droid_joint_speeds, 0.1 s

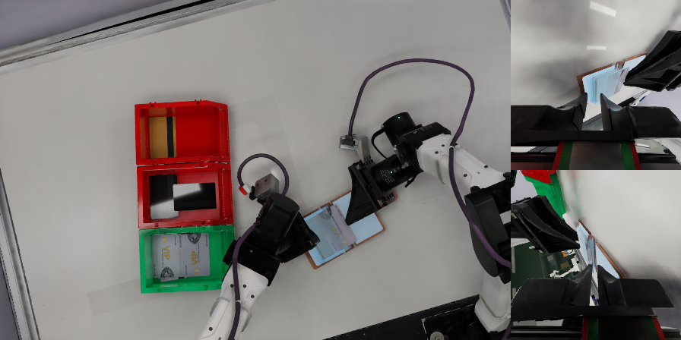R joints 6 126 70 -48 -60 -14, 270 -127 19, -23 85 -48, 8 -47 -88, 9. L joints -43 111 64 -17 18 -59, 248 -30 22, 10 -50 -86, 19 -84 51, 28. Camera 294 66 1162, 10 -3 -99, -27 -96 0

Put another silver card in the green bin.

[0.06, -0.03, -0.07, 0.16, -0.02, 0.14, 0.90, -0.02, 0.01, 0.01, 0.01, 0.00, -0.02, 0.67]
